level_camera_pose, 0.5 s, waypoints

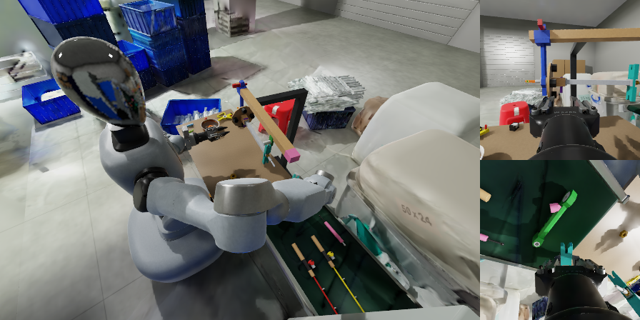R 236 766 458, -2 87 49, -88 -25 41, 28. L -78 719 844, 93 -2 37, 37 1 -93, 40. Camera 1304, 0 76 65, 100 0 0
R559692364498587549412475541028 L481680461593498537537501407040

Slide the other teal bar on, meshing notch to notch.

R551685369485559579440431540000
